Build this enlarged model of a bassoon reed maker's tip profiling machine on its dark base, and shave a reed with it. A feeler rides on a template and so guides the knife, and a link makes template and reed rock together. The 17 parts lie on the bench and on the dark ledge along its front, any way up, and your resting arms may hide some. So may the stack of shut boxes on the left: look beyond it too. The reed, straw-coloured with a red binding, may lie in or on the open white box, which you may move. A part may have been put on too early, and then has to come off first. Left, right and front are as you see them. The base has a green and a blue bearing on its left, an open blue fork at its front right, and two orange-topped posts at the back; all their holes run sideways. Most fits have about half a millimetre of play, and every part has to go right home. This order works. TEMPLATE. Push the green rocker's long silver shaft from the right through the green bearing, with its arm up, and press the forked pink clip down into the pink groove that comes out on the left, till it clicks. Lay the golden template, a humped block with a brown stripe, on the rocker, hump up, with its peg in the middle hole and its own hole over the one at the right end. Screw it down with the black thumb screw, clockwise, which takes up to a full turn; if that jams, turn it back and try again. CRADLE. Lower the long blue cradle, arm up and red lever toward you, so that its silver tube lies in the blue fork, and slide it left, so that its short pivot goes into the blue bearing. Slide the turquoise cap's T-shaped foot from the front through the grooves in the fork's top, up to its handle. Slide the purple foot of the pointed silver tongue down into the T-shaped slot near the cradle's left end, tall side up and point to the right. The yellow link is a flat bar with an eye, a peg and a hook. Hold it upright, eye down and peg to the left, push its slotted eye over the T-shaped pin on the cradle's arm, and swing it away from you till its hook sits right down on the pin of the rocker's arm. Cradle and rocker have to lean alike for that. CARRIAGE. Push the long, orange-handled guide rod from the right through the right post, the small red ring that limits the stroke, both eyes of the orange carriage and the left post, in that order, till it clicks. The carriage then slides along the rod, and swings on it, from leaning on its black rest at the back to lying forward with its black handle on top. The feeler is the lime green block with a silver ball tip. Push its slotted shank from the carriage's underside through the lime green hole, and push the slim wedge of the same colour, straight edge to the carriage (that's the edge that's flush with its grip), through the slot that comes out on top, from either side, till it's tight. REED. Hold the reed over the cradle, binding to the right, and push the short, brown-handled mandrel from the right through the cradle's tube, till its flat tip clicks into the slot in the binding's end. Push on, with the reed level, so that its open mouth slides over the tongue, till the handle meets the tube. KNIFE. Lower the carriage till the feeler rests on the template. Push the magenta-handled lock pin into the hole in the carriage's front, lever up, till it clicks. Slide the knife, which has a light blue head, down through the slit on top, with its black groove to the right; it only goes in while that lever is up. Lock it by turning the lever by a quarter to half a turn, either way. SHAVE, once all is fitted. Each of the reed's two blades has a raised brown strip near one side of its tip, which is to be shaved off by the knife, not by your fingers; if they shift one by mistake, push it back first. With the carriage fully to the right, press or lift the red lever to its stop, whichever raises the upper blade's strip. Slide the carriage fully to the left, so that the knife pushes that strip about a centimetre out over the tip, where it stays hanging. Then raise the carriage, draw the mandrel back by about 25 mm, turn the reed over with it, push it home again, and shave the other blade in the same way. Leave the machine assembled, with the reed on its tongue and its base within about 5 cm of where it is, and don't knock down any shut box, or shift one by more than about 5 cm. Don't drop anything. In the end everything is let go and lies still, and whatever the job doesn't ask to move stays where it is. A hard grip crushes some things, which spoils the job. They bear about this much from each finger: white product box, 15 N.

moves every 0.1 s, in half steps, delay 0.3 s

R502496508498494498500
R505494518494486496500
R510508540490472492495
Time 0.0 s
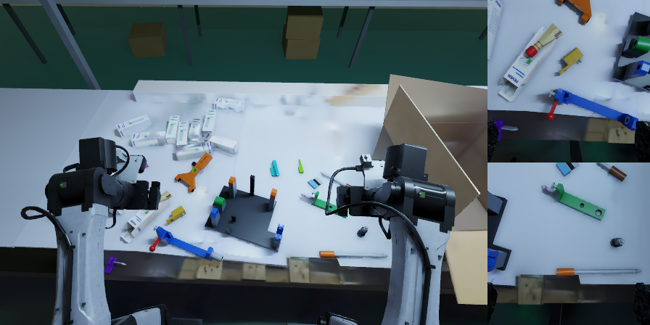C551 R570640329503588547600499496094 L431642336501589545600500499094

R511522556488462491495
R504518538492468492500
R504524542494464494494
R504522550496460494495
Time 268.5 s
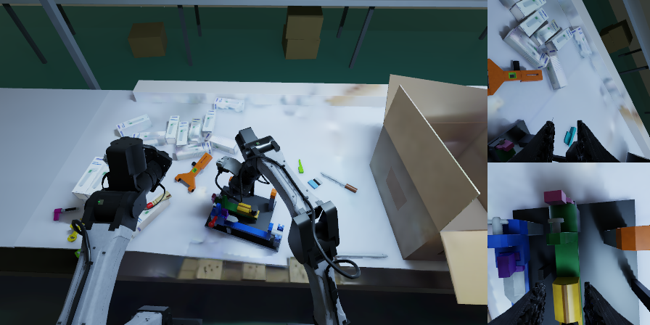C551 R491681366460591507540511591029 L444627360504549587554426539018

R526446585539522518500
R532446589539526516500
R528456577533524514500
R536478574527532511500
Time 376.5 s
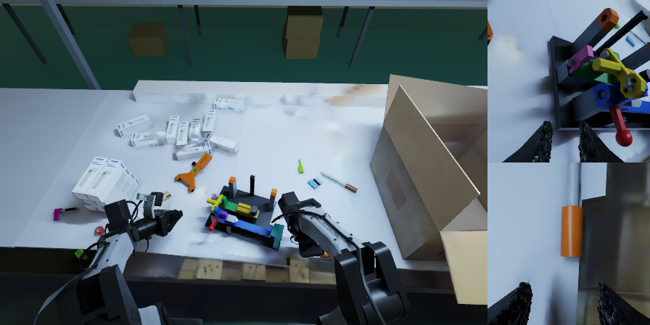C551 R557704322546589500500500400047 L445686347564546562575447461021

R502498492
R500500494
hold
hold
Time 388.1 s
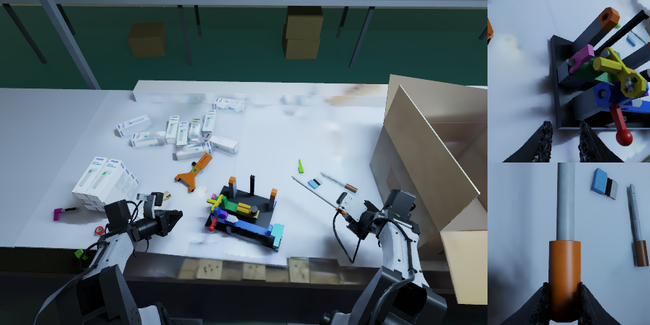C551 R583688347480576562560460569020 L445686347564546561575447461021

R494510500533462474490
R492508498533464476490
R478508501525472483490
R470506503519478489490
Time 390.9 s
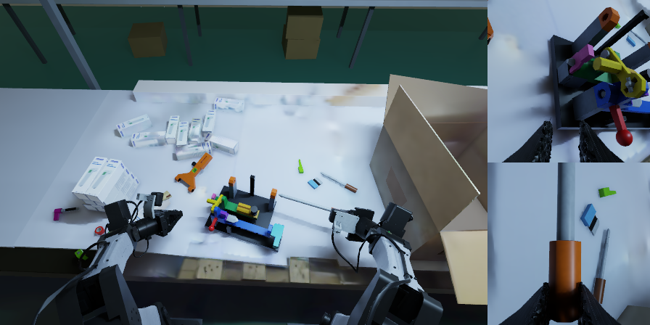C551 R580690349475562574523429567020 L445686347564546561575447461021

R492500500
R490500500500496502490
R488498503
R488500503
R488500503
R490500502
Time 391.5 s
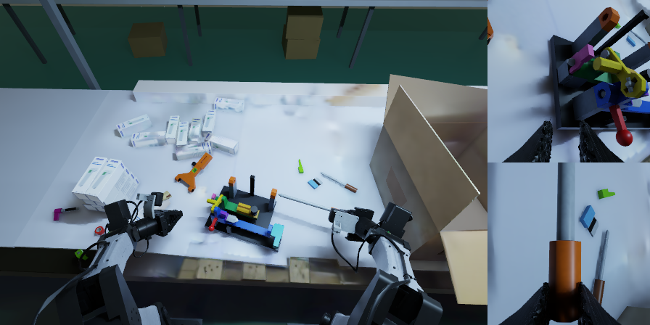C551 R579689349474561575523429566020 L445686347564546561575447461021

R492498504
R492500504
R492500504
R494500504
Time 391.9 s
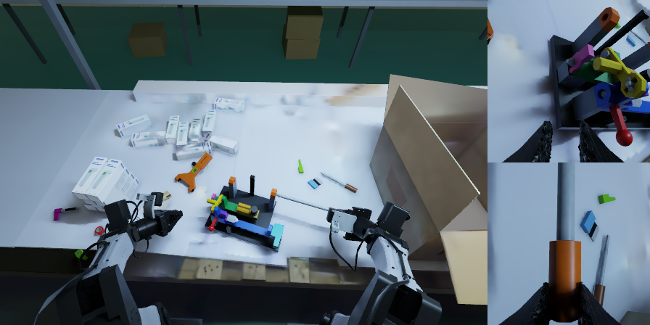C551 R577689349473561574522429567020 L445686347564546562575447461021

R494502504
R492502502
R492502502
R492502502
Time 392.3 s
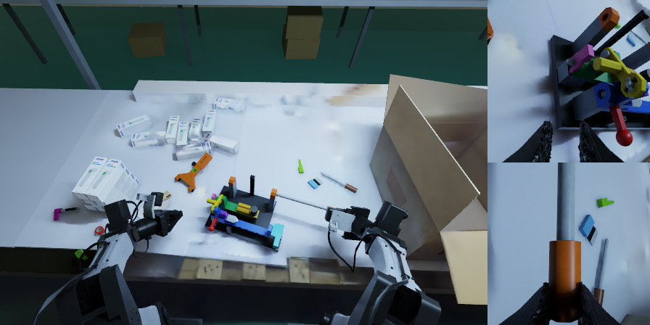C551 R576689350472561575522429566020 L445686347564546562575447461021

R492502502
R490502502
R492502502
R496502502
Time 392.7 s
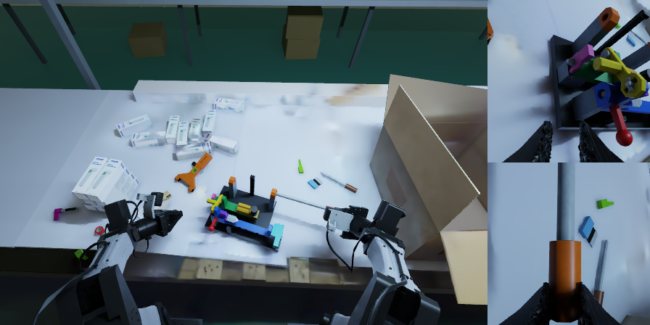C551 R575689350473561575522429566020 L445686347564546562575447461021

hold
hold
hold
R488502505
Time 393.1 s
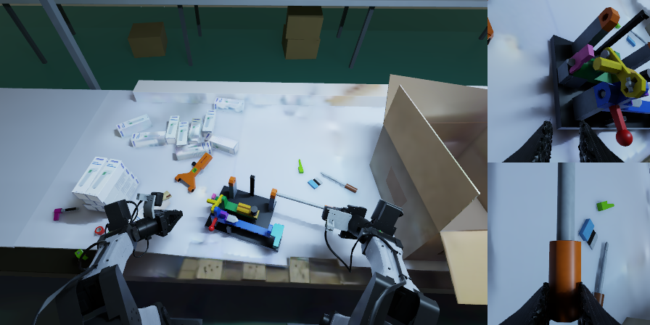C551 R574689351473561575523429566020 L445686347564546562575447461021

R478502507
R474502509
R478502507
R482502507
R488502503
R490502502
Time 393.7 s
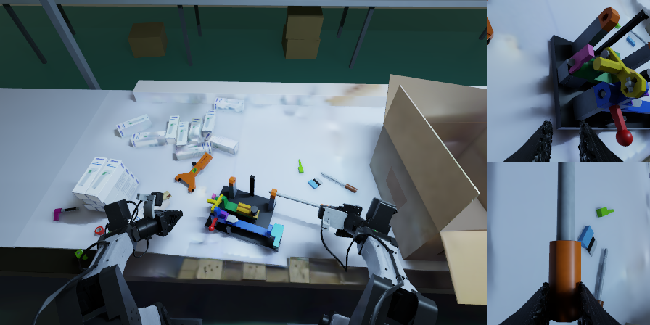C551 R571689352472561575522428566020 L445686347564546562575447461021

R490502504
R486502507
R486502507
R492504502
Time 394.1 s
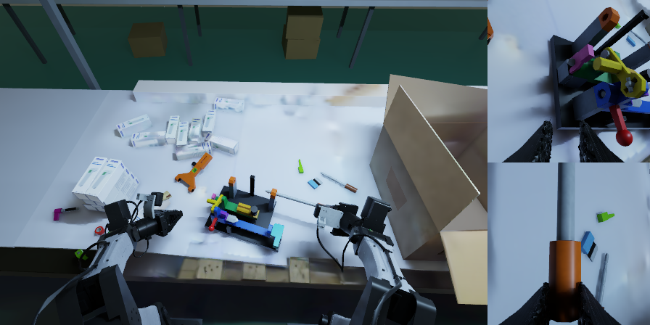C551 R568689353472561574522429567020 L445686347564546562575447461021

hold
hold
hold
hold
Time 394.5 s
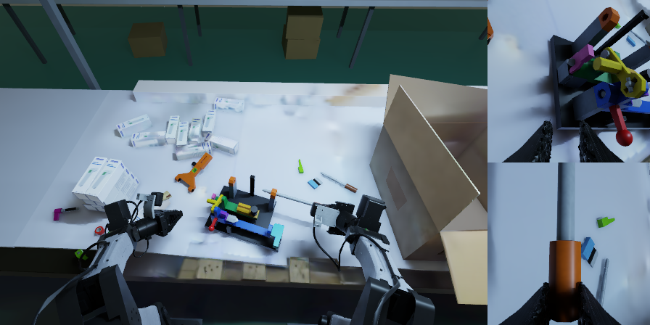C551 R566689354472561574522429567020 L445686347564546562575447461021

R504502500
R504502500
R504502500
R504502500
R504502500
R504502500
R504502500
R504502500
L485480489
L469460477498498500500
L449448484488488495500
L445446491479482489500
